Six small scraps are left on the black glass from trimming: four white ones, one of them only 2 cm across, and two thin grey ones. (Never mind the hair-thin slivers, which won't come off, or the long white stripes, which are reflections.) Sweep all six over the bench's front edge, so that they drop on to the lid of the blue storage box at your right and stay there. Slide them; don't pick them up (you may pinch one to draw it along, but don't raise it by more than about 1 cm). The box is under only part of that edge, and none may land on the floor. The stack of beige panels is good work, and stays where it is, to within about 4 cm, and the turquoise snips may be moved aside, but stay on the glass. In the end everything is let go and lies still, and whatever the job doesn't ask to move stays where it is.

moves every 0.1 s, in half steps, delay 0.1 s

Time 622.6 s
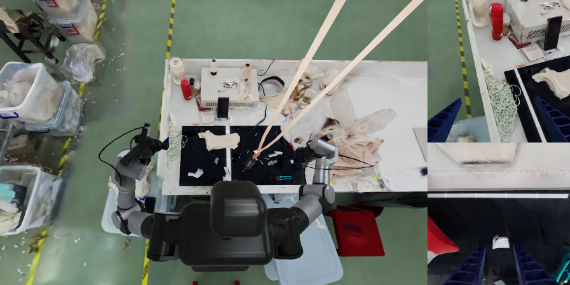C570 R631803327489599500503501400039e618721270 L430734346520559578597499476103e405734247

R500502500500500500473
R500502500500500500485
R500502500500500500495
R500502500500500500495
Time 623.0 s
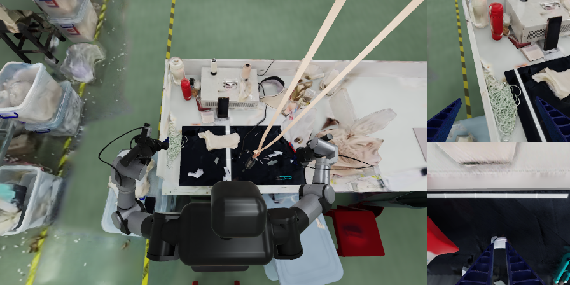C570 R631803327489599500503501400018e619721268 L430734346520559578597499476103e405734247

R500502500500500500495
R500502500500500500505
hold
R505496479
R513492460
R522494441
R522496437
R523500432
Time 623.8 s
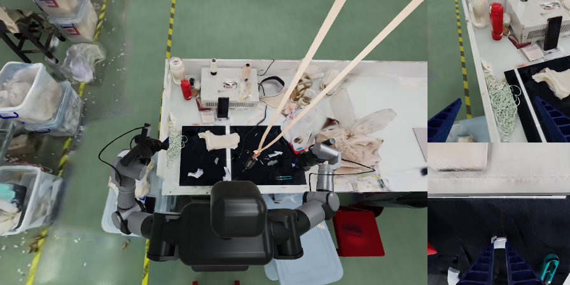C570 R633803317489599500503501400018e623722258 L430734346520559578597499476103e405734247

R523498432
R523498434
R523498434
R523498434
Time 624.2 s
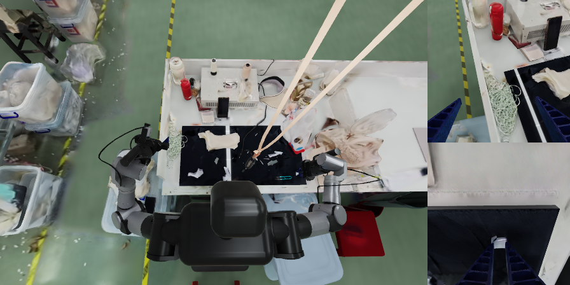C570 R637803304489599500503501400018e627721245 L430734346520559578597499476103e405734247

R523498434
R523498434
R523498434
R523498434
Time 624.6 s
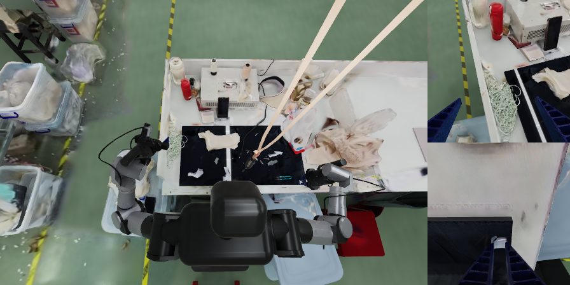C570 R642803290489599500503501400018e628720233 L430734346520559578597499476103e405734247

R523498434
R522500435
R522502435
R520504439
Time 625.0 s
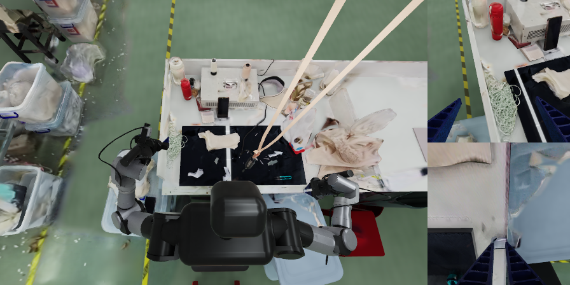C570 R646803277489599500503501400018e628718223 L430734346520559578597499476103e405734247

R517504447
R511504458
R510502468
R509502475
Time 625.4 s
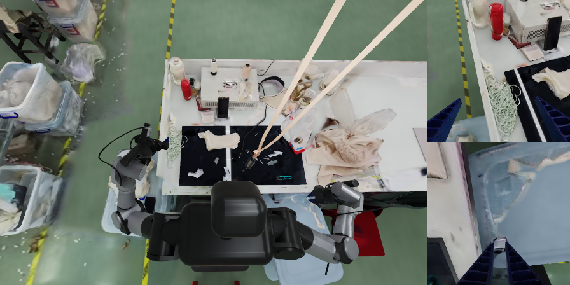C570 R649804268489599500503500400018e627716217 L430734346520559578597499476103e405734247

R507500479
R506500481
R504500485
R504500487
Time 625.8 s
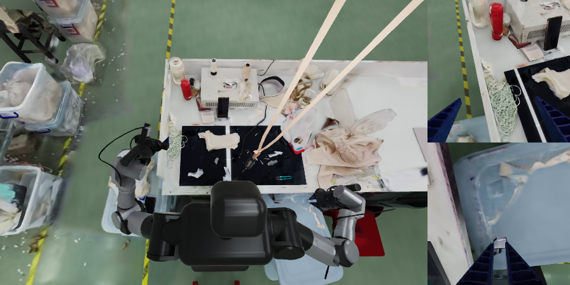C570 R650805264489599500503500400018e627716214 L430734346520559578597499476103e405734247

R504500487
R504500487
R503504492500500502521
R502506498500500502521
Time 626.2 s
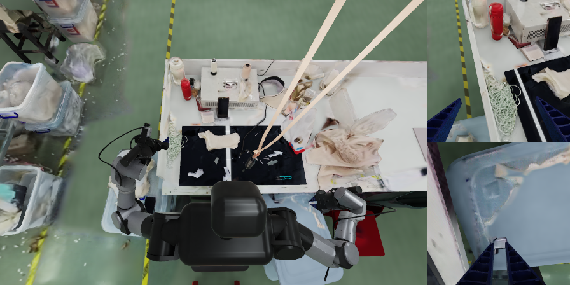C570 R651805262489599500503501400025e626716213 L430734346520559578597499476103e405734247

R498504502500500500513
hold
hold
hold
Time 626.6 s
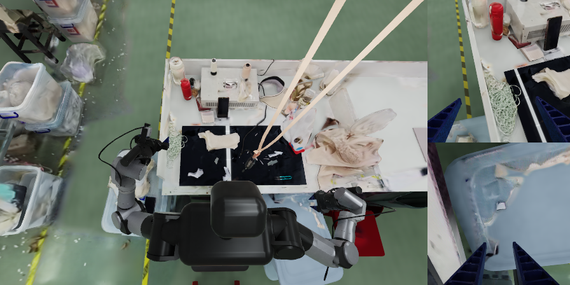C570 R651806262489599500504501400038e626716214 L430734346520559578597499476103e405734247

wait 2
R488484514500496502505
R475470528500492502505
R469462542500488502500
R464462547500488502500
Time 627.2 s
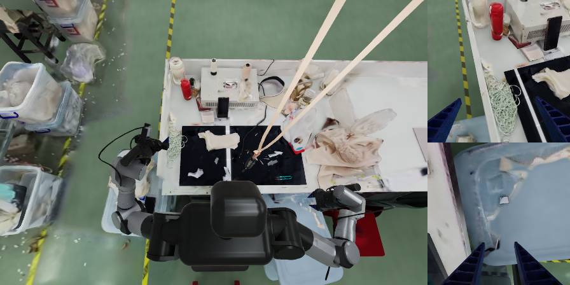C570 R646801266487599499508500400042e627715215 L430734346520559578597499476103e405734247

R461472554500486502500
R457482554500484502500
R455490556500484502500
R455496556500484502500
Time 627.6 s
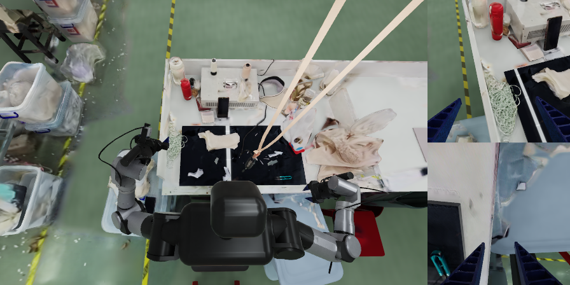C570 R638797277486599498517500402042e629715222 L430734346520559578597499476103e405734247

R455498556500484502500
R455498554500484500500
R455498554500484500500
R455496556498484502500e505496556
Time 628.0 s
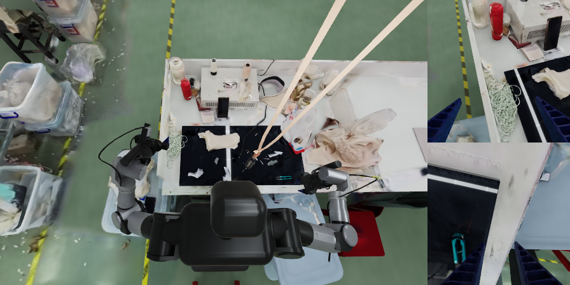C570 R628797288485599496528500404042e629717231 L430734346520559578597499476103e405734247

R457496556498484502500e504494558
R459498556500486500500
R455498554500486500500
R453498555500486502500
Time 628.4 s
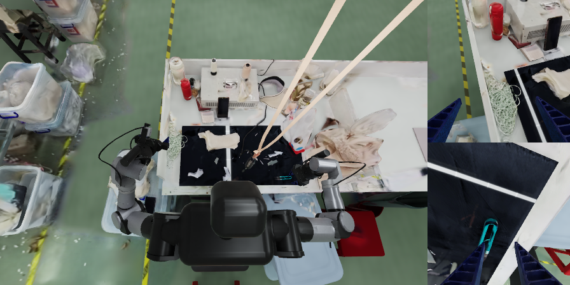C570 R619797299485599493538500408042e629718243 L430734346520559578597499476103e405734247

R455500554500488502500
R455502554500490502500
R455502554500492502500e484498559
R455502554500494500500e484496559
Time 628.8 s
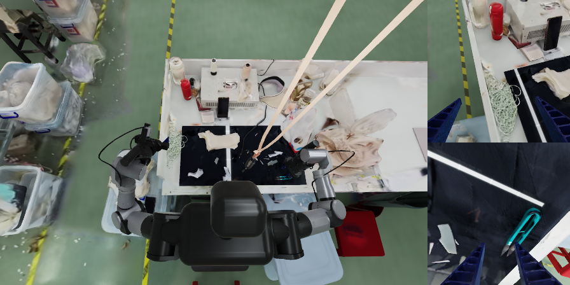C570 R609798310484598492545501411042e625721254 L430734346520559578597499476103e405734247

R462502551
R465504543500496500500
R474504534
R486502518
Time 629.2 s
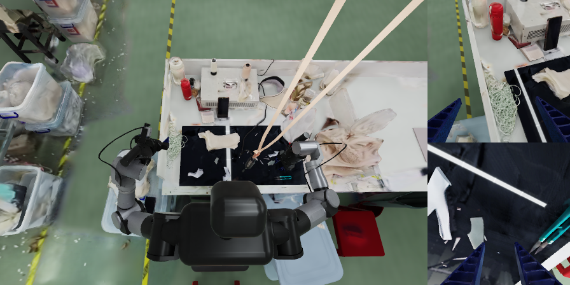C570 R602799319485598492547500412042e621721264 L430734346520559578597499476103e405734247

R488500516
R486500518e496488519
R484500518e496486519
R496500513
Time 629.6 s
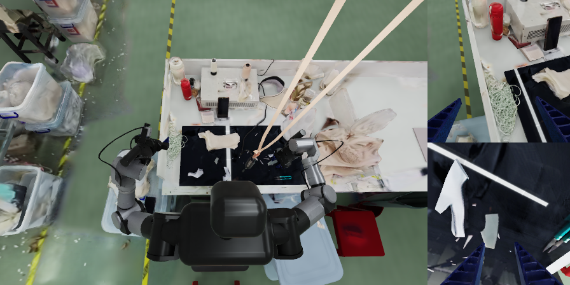C570 R599799322485598492547500412042e619721267 L430734346520559578597499476103e405734247

R493500511
R491500511500498500500
R491500511
R493500511
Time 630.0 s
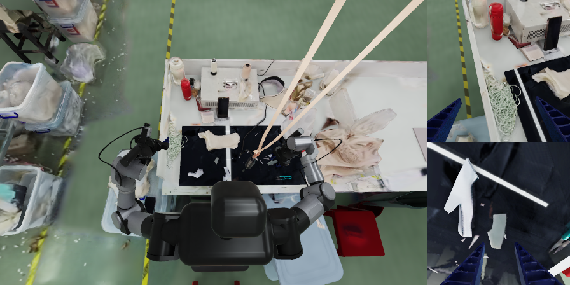C570 R597799324485598492548500412042e618721270 L430734346520559578597499476103e405734247

R493500509
R497500504e503490506
Re504490501
R506498501
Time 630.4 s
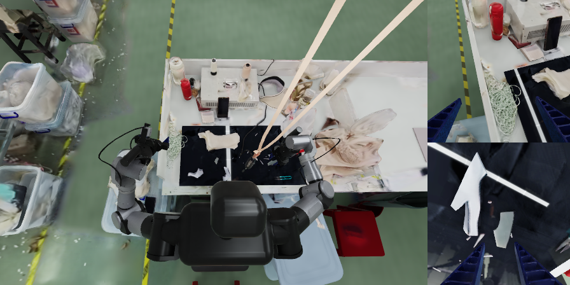C570 R596800325485598491548500412042e617720271 L430734346520559578597499476103e405734247

R502498502
R502498502
R502498502
R502498502
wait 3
R502504500
R504508497
R503510496
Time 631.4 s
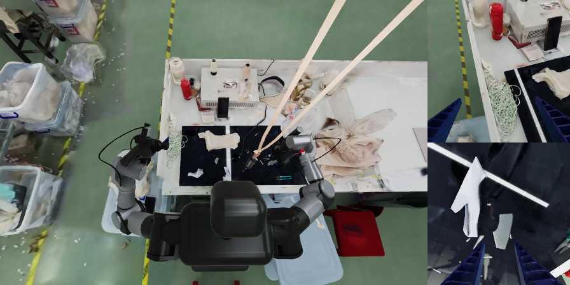C570 R597800326485599492548500412042e617720271 L430734346520559578597499476103e405734247

R503514494
R501514496
R499514496
R497512496
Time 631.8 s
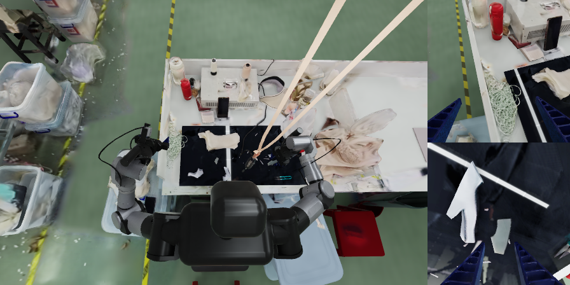C570 R598802325485599492548500412042e617720271 L430734346520559578597499476103e405734247

R497510496
R497510496
R497512496
R497512496
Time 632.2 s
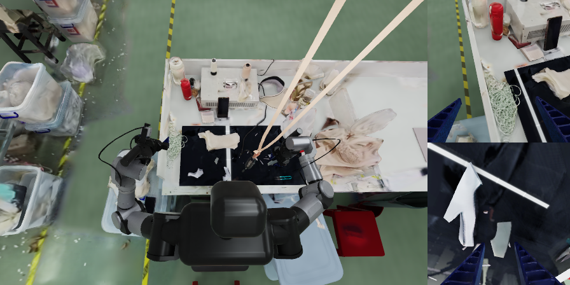C570 R598803325485599492548500412042e617721271 L430734346520559578597499476103e405734247

R500500500
hold
hold
hold
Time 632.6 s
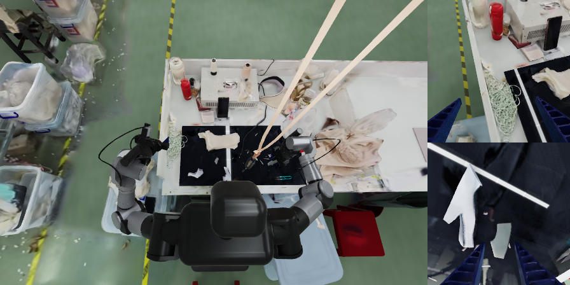C570 R598803325485599492548500412043e617721271 L430734346520559578597499476103e405734247

R498502498500500500471
R498502500500500500471
R498502498500500500483
R500502498500500500489
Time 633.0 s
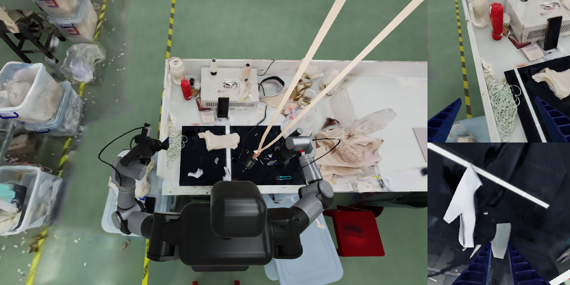C570 R598803325485599492548500412025e617721270 L430734346520559578597499476103e405734247

R500502500500500500489
R500502500500500500489
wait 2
R489496481
R477492463
R469494448
R466496444
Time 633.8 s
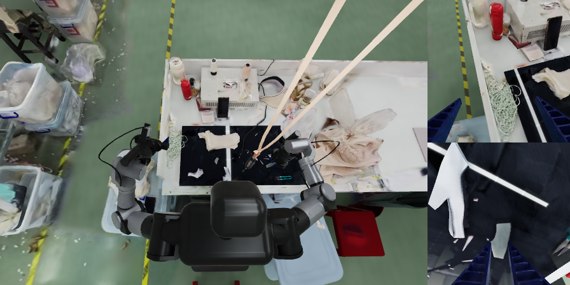C570 R594802319485599492548500412025e620721265 L430734346520559578597499476103e405734247

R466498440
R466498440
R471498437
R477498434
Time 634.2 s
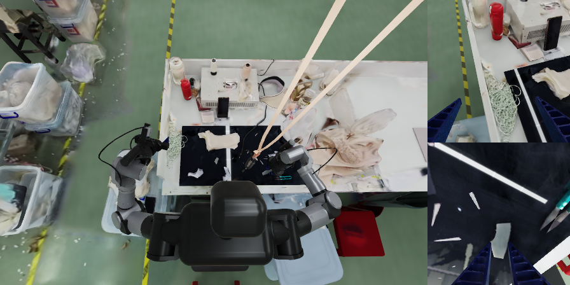C570 R587802306485598492548500412017e625721256 L430734346520559578597499476103e405734247

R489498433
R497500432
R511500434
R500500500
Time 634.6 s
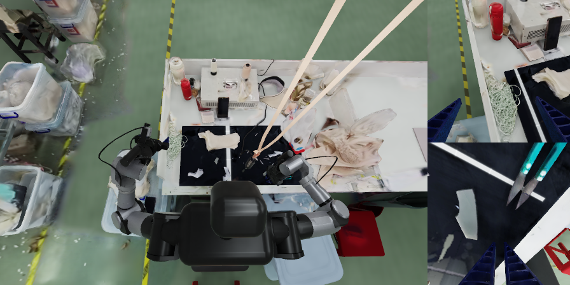C570 R586802292485599492548500412013e628718247 L430734346520559578597499476103e405734247

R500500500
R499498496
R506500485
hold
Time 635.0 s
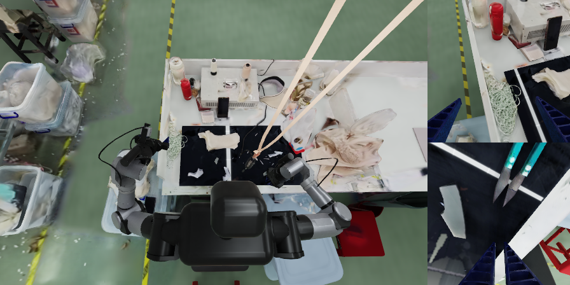C570 R586803292485598492548500412013e629718245 L430734346520559578597499476103e405734247

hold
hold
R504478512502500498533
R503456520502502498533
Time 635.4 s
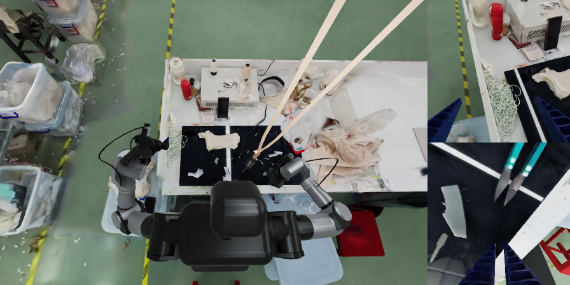C570 R586801292485599491548499412026e629717246 L430734346520559578597499476103e405734247

R505470540505500493520
R506494548507500491500
R504502542505502493500
R501502524
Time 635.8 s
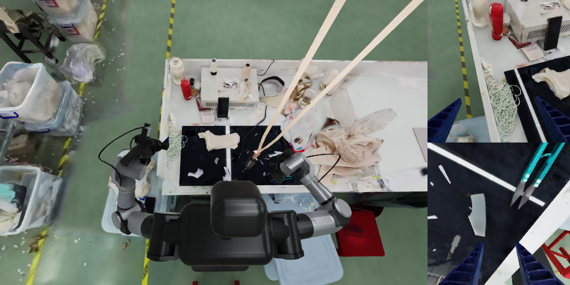C570 R587798301490599495547500412046e628717250 L430734346520559578597499476103e405734247

R501502520502500498500
R503504522501500496500
R503504522
R500502516502500498500
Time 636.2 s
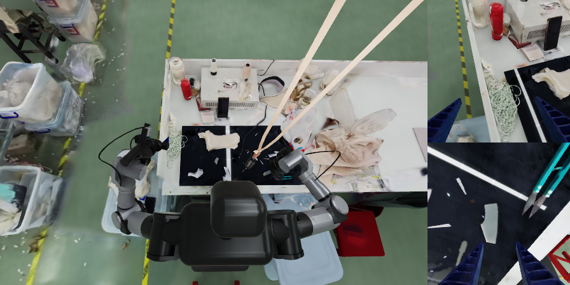C570 R588798305492600497547500412046e627718253 L430734346520559578597499476103e405734247

R500502514
R500502514502500498500
R502502514
R500502512502500498500
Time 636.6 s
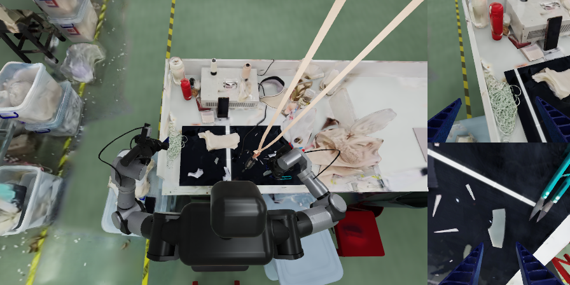C570 R588798308494600498547501411046e626719255 L430734346520559578597499476103e405734247

R499502510
R499502504
hold
hold
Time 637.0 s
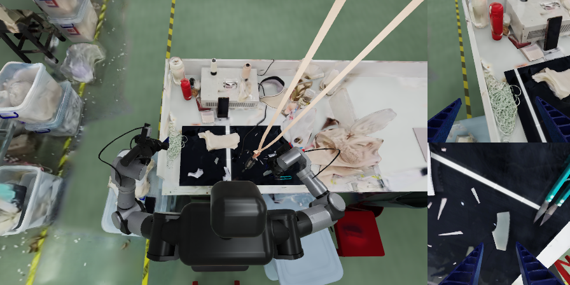C570 R588799309495600498546501411046e625719256 L430734346520559578597499476103e405734247

hold
R500504502
R502510502
R502510500
R500510500
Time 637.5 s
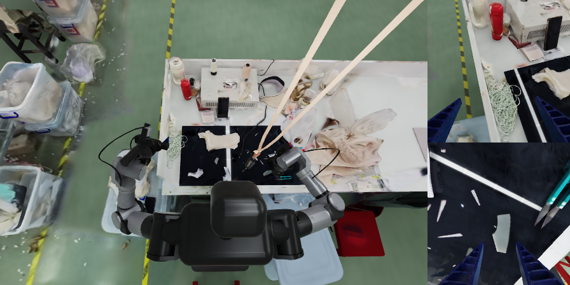C570 R589800309495600499547501412046e625720256 L430734346520559578597499476103e405734247

R502512500
R502512498
R500510498
R500508498
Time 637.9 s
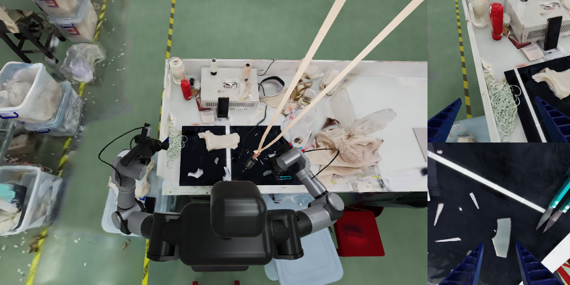C570 R589802309495600498547501412046e625720256 L430734346520559578597499476103e405734247

R500508500
R500508500
R498508498
R500500500
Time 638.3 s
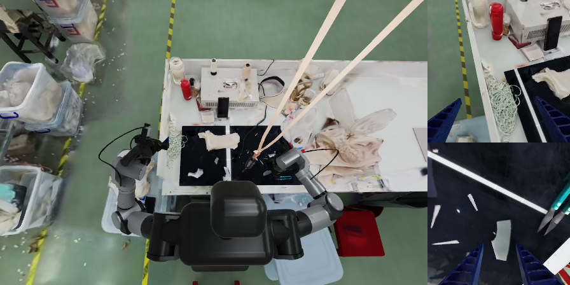C570 R589803309495600498547501412046e625721256 L430734346520559578597499476103e405734247

hold
R500498500
hold
R500500500500500500471
R500500500500500500471
R500500500500500500483
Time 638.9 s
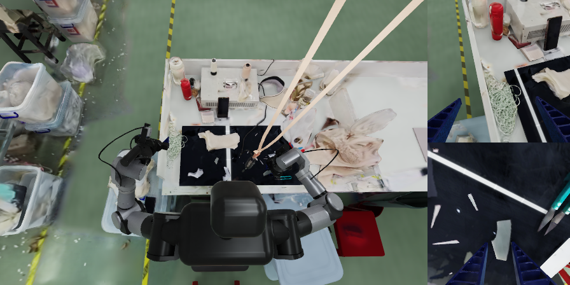C570 R589803309495600498547501412024e625721256 L430734346520559578597499476103e405734247

R500500500500500500493
R500500500500500500493
R500500500500500500493
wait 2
R490496483
R477490465
R481494448
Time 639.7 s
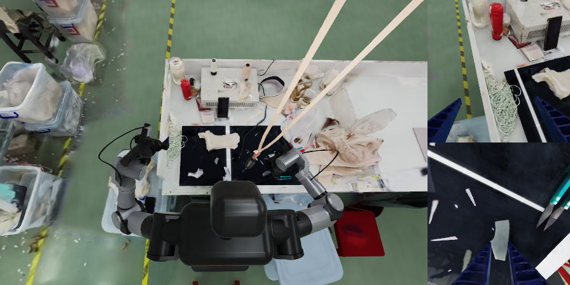C570 R587802306495600498546501411024e626720253 L430734346520559578597499476103e405734247

R486498439
R497500434
R505500435
R520500437
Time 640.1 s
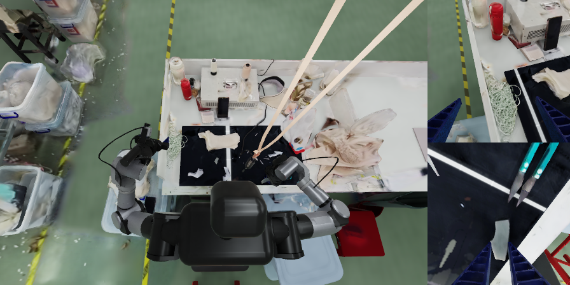C570 R586802293495600498547501412024e629716245 L430734346520559578597499476103e405734247

R528500438
R539502442
R543502446e513462446
R546502449e509460448
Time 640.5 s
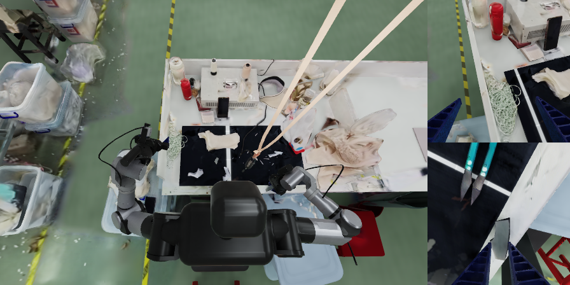C570 R593802282495600499547501412024e633708235 L430734346520559578597499476103e405734247

R546504451
R548504453
R548506451
R546506453
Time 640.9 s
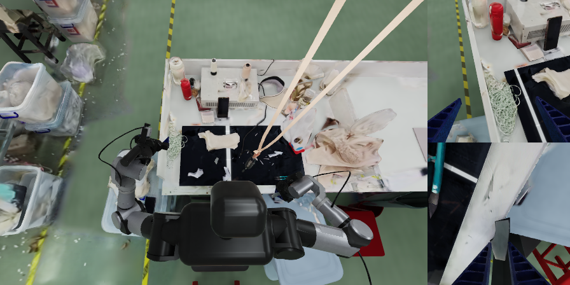C570 R602803273494600499547502412024e634699226 L430734346520559578597499476103e405734247

R541506458
R532504469
R525502474
R521502479
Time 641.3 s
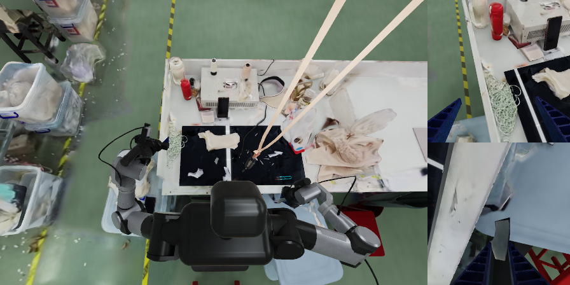C570 R608804266495600499547501412024e634694221 L430734346520559578597499476103e405734247

R518502483
R515502488
R511502488
R509502489
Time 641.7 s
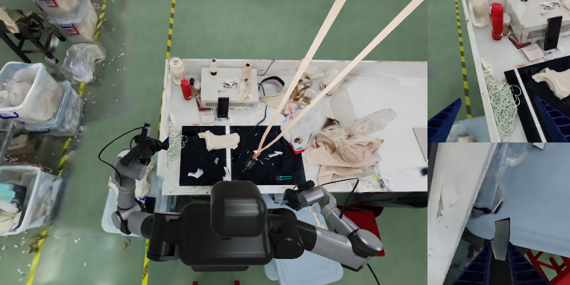C570 R612804263495600498547501412024e634692218 L430734346520559578597499476103e405734247

R509502491
R509502493
R505504495500502500522
R502506498500500500522
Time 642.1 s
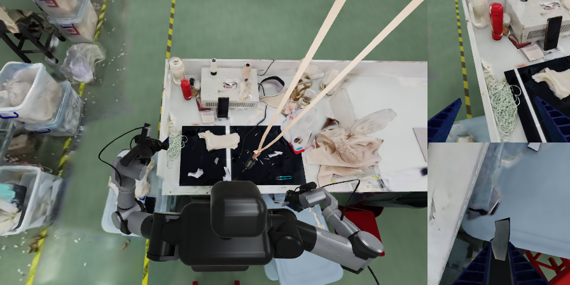C570 R613804262495600498547501412031e633691217 L430734346520559578597499476103e405734247

R500504498500500500514
Re497508492
Re497508492
hold
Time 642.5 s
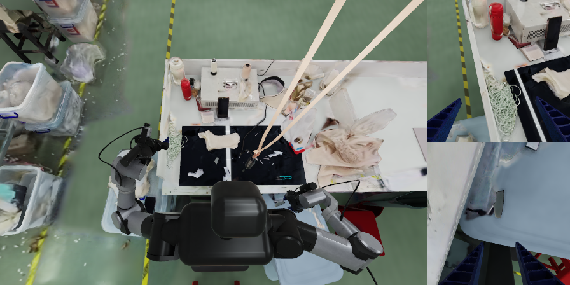C570 R613805261495600498547501411045e633692216 L430734346520559578597499476103e405734247

hold
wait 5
R481486509499510506507
R464472517495520511507
R455466524494524513500
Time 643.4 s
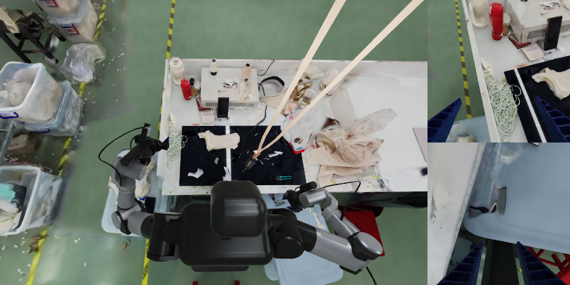C570 R609802263491600497540501408051e633692217 L430734346520559578597499476103e405734247

R451464527494526513500
R445474530497530510500
R442484532501530508500
R437494529503532506500
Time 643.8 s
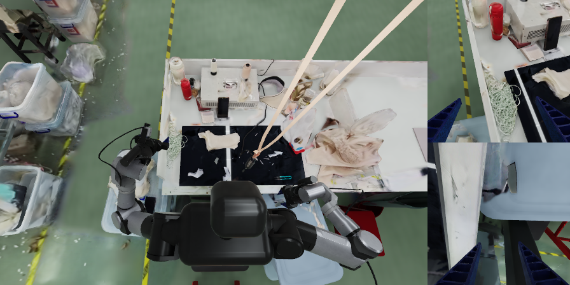C570 R598797269482598498518501402052e633694219 L430734346520559578597499476103e405734247

R437498529505532505500
R433500529505532507500e491546495
R434500531503532508500e489554495
R433500529503532508500
